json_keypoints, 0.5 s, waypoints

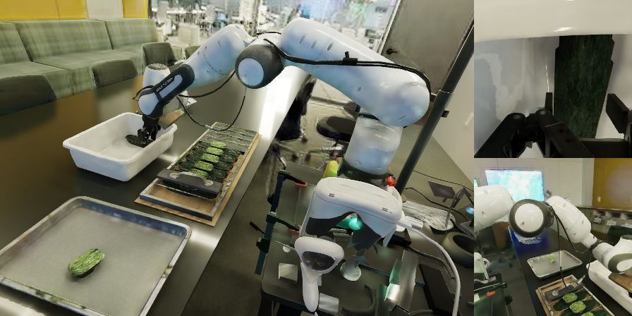R 806 -105 31, 23 -9 -97, -6 99 -11, 59. Camera 123 716 586, 28 -82 -50, -92 -38 12
{"arm": {"points": [778.2, -94.6, 146.7, 808.7, -144.5, 34.8, 803.8, -66.5, 26.3]}}

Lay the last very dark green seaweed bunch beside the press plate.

{"arm": {"points": [781.1, -96.3, 136.7, 813.8, -145.9, 25.4, 809.1, -68.9, 16.8]}}
